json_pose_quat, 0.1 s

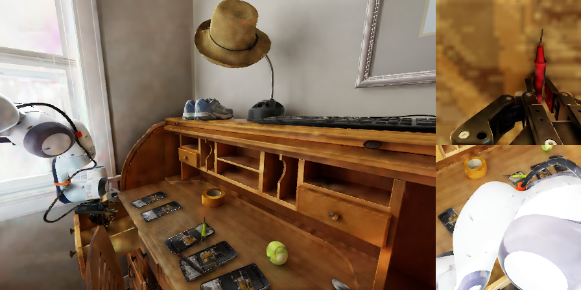R 529 357 23, 0 0 -100, -64 77 0, 14. Camera 232 -642 638, 78 60 -19, 61 -79 0
{"arm": {"position": [0.529, 0.357, 0.023], "rotation": [0.002, -0.340, 0.940, 0.002], "gripper": 0.014}}

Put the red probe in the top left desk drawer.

{"arm": {"position": [0.528, 0.357, 0.025], "rotation": [-0.002, -0.340, 0.940, -0.002], "gripper": 0.032}}
